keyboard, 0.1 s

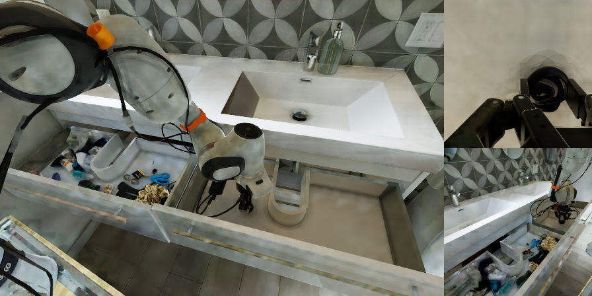R 46 689 394, 0 100 -4, 30 4 95, 41. Camera 450, -4 71 70, 100 6 0

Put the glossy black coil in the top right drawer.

> w1 x40
